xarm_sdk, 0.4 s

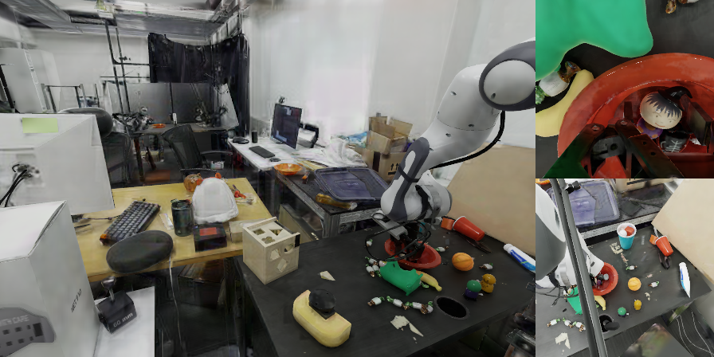R 522 -274 28, -4 -10 -99, 89 -46 1, 51. Camera 250 598 603, 71 -61 -35, -65 -76 1
arm.set_servo_cartesian([522.4, -274.5, 28.3, 179.6, 6.3, 62.4])
arm.set_gripper_position(508)

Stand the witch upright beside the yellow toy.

arm.set_gripper_position(82)
